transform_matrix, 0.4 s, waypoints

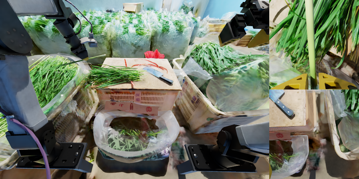R 270 -346 695, 47 1 -88, -1 -100 -2, 93. L 442 295 554, 23 -17 -96, -87 -48 -12, 7. Camera -78 6 801, 72 0 -69, 1 -100 1
right matrix: 0.881 -0.007 0.474 0.270 -0.014 -1.000 0.010 -0.346 0.474 -0.015 -0.881 0.695; gripper: 0.093
left matrix: 0.440 -0.868 0.229 0.442 -0.860 -0.481 -0.169 0.295 0.256 -0.123 -0.959 0.554; gripper: 0.007

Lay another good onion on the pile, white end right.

right matrix: 0.881 -0.007 0.474 0.270 -0.014 -1.000 0.010 -0.346 0.474 -0.016 -0.881 0.695
left matrix: 0.071 -0.982 0.172 0.464 -0.972 -0.107 -0.211 0.159 0.226 -0.152 -0.962 0.504; gripper: 0.005
